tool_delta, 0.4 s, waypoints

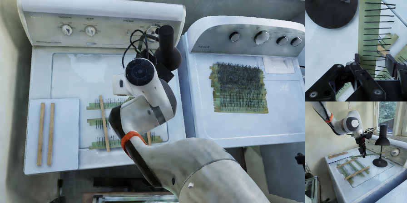R 114 744 236, 16 97 17, 74 -1 -67, 47. Camera 875, 20 95 26, 98 -21 0

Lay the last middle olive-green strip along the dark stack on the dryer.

R514484500502504497461
